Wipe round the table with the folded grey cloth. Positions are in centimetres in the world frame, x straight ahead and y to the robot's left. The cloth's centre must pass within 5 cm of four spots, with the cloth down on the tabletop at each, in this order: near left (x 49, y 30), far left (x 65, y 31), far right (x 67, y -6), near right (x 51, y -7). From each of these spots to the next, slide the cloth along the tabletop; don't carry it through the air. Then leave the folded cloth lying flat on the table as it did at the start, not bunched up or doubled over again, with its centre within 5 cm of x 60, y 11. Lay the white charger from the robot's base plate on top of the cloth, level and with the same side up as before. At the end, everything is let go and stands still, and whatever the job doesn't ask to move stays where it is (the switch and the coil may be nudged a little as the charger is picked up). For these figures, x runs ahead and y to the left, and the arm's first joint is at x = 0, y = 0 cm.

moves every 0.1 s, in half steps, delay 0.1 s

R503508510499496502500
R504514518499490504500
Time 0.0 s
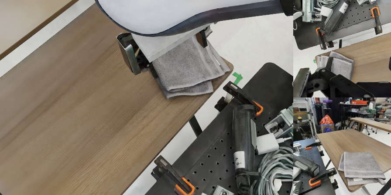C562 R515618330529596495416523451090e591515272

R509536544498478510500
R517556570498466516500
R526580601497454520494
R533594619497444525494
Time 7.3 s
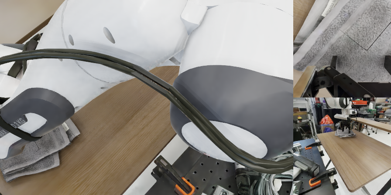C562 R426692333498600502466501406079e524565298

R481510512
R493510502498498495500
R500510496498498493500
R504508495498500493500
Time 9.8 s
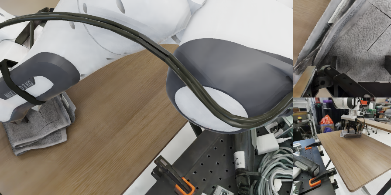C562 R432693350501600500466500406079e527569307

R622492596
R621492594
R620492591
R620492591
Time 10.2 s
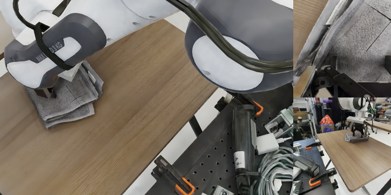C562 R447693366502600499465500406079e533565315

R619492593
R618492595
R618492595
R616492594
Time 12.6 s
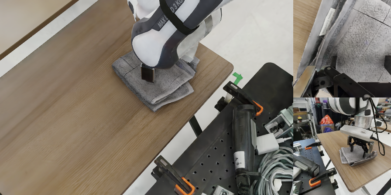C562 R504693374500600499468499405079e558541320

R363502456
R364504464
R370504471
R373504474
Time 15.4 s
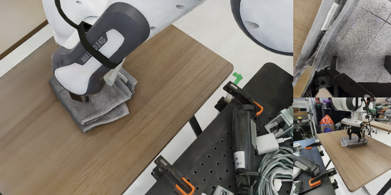C562 R465693362501600500467500406079e541551314

R503398497
R541398492490500503500
R581408483484500503500
R592438476480498503500
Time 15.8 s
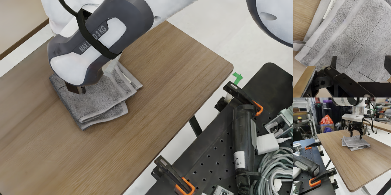C562 R465685364499600501466501406079e544547313

R587460473480496503500
R556472470484496503500
R529476468488496504500
R508476467490496503500
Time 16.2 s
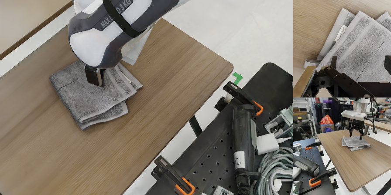C562 R477681364499600495465495406079e552541314

R500476470492494504500
R498476476494496504500
R501476479494496504500
R504478484495496502500
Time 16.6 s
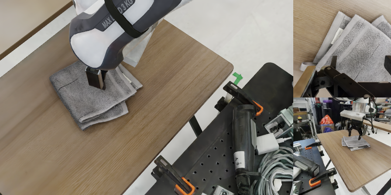C562 R477681362498600494466494406079e552540313

R505484491
R504490495
hold
hold
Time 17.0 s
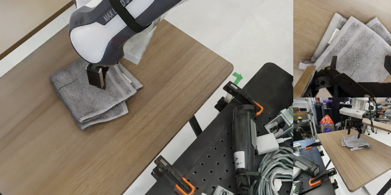C562 R478678361497600492468492406079e554538313

R498506499
R497506501
R497504501
R497504503
R497504503
R497504503
R497504503
R497504503
R507494498
R517486495
R547460481
R578436469
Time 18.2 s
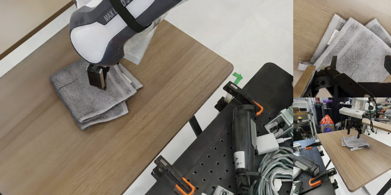C562 R478678360498600492468491406079e555537312

R617414454501496498500
R646402441500492496500
R669410428497478486490
R682422423495466475490
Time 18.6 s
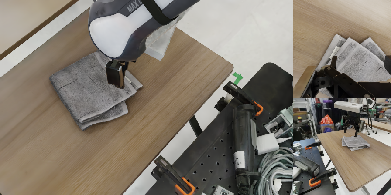C562 R492669356500600490470491405078e563529306

R687438420496458471486
R690450425496456471494
R690456430498456471489
R693458433498458471495
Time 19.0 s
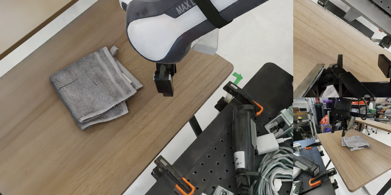C562 R517662345517598486487488402062e575520295

R685464438498454470486
R675470441497450467492
R656486447500462477492
R640500450503474486500
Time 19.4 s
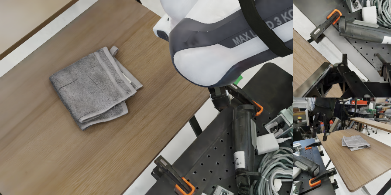C562 R543659335536592487507484402048e585516284

R626520453504486495500
R619532456506492500500
R588536469507494505500
R563534479508496507500
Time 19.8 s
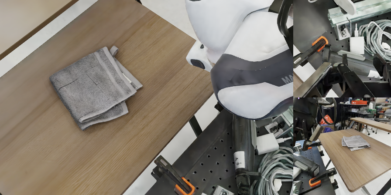C562 R561662326543589488513481403048e591515277

R534520494508496507500
R515508506510496508500
R503500514510498508500
R501498515510498508500
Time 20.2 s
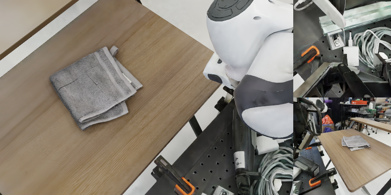C562 R567666322543589488513481403048e592515275

R501498515508498507500
R501500515508498507500
R502500511506498507500
R502498507
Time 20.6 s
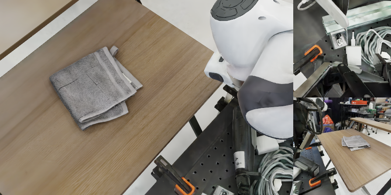C562 R567665324541591490514483403048e593515274

hold
hold
hold
hold
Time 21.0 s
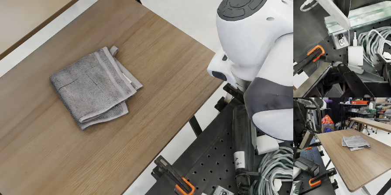C562 R567665324540591492515485402048e595514273

hold
hold
R510530495500500500500
R520558492501500503500
R521558491
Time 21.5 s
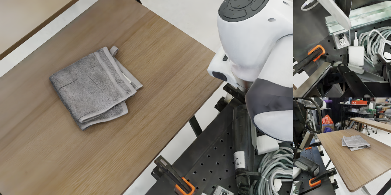C562 R568666325539592493517486402048e595515273

R522568487499504502500
R515566488
R512560492
R508558490501506498500
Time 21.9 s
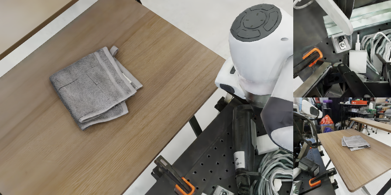C562 R571674324537593495519487403048e591515279

R503552491501506498500
R501548492501506498500
R500538494499508497500
R499532497499508497500
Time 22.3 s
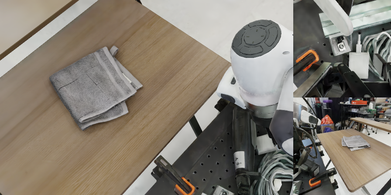C562 R572680322537593495519488403048e587516287

R497530501499506497500
R497530503501506498500
R497530503501506498500
R497532501501506498500
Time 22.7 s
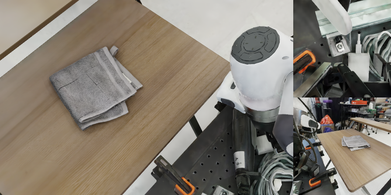C562 R573683321537593495519487403048e585517291

R497526503501506498500
R497522503499506497500
R496516505499508497500
R496512505501506498500
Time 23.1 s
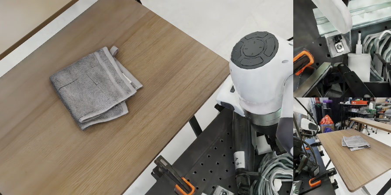C562 R573685321537593495519487403048e584518294

R496510505501506498500
R497510503501506498500
R497510503
R497508503
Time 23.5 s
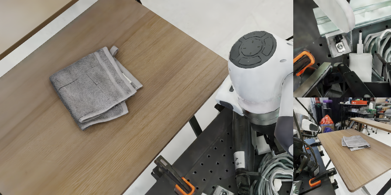C562 R573686321537593494517487402048e583519295

R497506501
hold
hold
hold
